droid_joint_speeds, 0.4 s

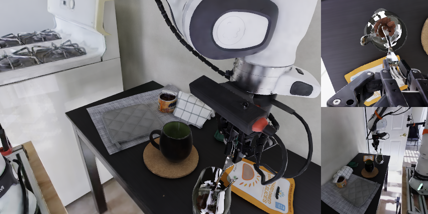R joints -21 7 -12 -130 2 135 -23, 439 -289 182, -2 2 -100, 21 98 2, 23. Camera 105 -432 511, 55 64 -54, 76 -65 1

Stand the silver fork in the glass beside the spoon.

[0.00, 0.04, 0.00, -0.01, 0.01, 0.05, -0.01, 1.00]
